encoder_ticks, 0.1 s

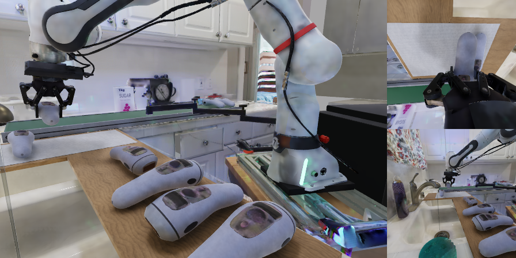R joints -13 32 1 -90 -12 135 58, 732 -189 120, 19 -19 -96, 89 45 9, 60. Camera 400 591 237, -16 -96 -22, -99 17 0
1898,2410,2058,1027,1914,3578,2711,60

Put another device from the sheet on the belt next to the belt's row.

1896,2408,2057,1024,1914,3580,2710,19
